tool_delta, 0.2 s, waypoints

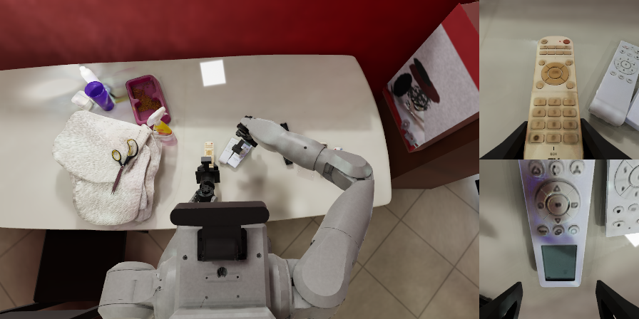R 67 1246 519, 10 98 14, -80 0 61, 64. L -123 1243 385, -3 59 81, 100 0 4, 44. Camera 1302, 1 95 31, 100 -1 0

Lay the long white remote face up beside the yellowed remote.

R500500500500500500501 L494505500499499502456
